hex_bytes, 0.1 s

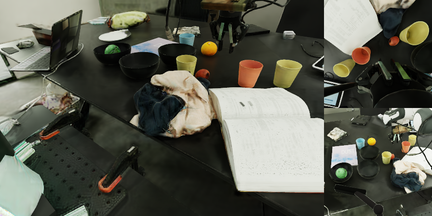R 229 262 727, 3 100 -1, -78 3 62, 39. Camera 378, -1 59 81, 100 2 0

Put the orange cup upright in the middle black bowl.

80E7A07F481F7FC7DC901
